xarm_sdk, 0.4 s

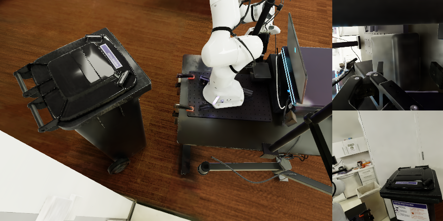R -262 -231 52, 11 89 -44, -6 -44 -90, 70. Camera 229 645 1049, 3 -46 -89, -100 -6 -1
arm.set_servo_cartesian([-262.0, -231.3, 52.4, -116.4, 0.1, -7.3])
arm.set_gripper_position(677)

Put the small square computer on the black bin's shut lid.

arm.set_servo_cartesian([-261.8, -227.0, 46.5, -116.1, 0.2, -7.0])
arm.set_gripper_position(678)
